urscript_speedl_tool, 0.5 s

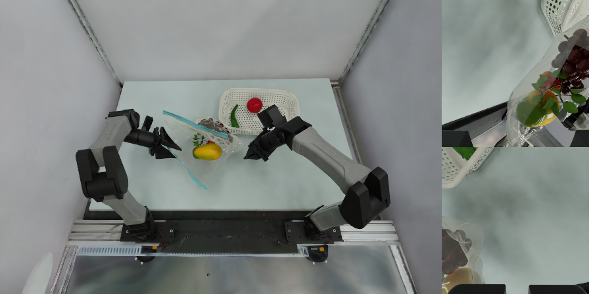R 66 779 405, -40 89 23, 64 44 -63, 0. L -188 777 425, 83 56 3, 48 -73 49, 31. Camera 955, -3 87 50, 100 3 0

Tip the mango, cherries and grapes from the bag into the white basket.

speedl(in_tool([0.148, -0.012, 0.004, 0.22, 0.09, -0.15]), a=5) # right
rq_move(255) # right
speedl(in_tool([0.049, 0.097, 0.087, -0.04, 0.21, 0.21]), a=5) # left
rq_move(255) # left
